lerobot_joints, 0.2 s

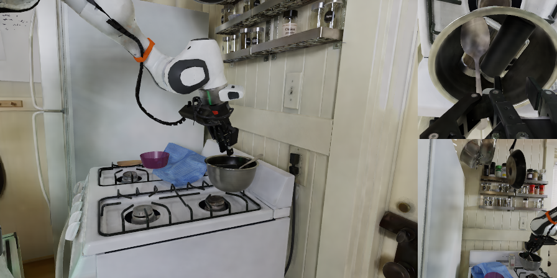R joints -4 5 -3 -121 7 147 -7, 639 -73 180, 35 2 -94, 9 99 6, 33. Camera 74 -656 361, 63 75 -18, 77 -64 4
{"j1.pos": -4.1, "j2.pos": 5.3, "j3.pos": -3.4, "j4.pos": -121.4, "j5.pos": 6.7, "j6.pos": 146.7, "j7.pos": -7.3, "grip.pos": 38}

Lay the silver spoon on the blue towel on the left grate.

{"j1.pos": -5.0, "j2.pos": 8.2, "j3.pos": -4.2, "j4.pos": -118.2, "j5.pos": 5.2, "j6.pos": 147.7, "j7.pos": -9.5, "grip.pos": 38}
